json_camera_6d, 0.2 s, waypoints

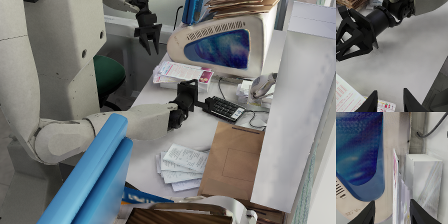R 100 -97 1545, 42 -55 72, -1 79 61, 36. L -54 -222 1541, 25 94 -24, -96 20 -21, 27. Camera 989, 0 -77 -64
{"right": {"position": [0.100, -0.097, 1.545], "rotation": [0.906, 0.266, -0.331, -0.008, 0.790, 0.613], "gripper": 0.036}, "left": {"position": [-0.054, -0.222, 1.541], "rotation": [0.154, -0.279, -0.948, -0.957, 0.198, -0.214], "gripper": 0.027}}

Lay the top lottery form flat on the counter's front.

{"right": {"position": [0.097, -0.096, 1.547], "rotation": [0.899, 0.287, -0.332, -0.025, 0.789, 0.614], "gripper": 0.036}, "left": {"position": [-0.053, -0.222, 1.541], "rotation": [0.156, -0.278, -0.948, -0.956, 0.200, -0.216], "gripper": 0.027}}
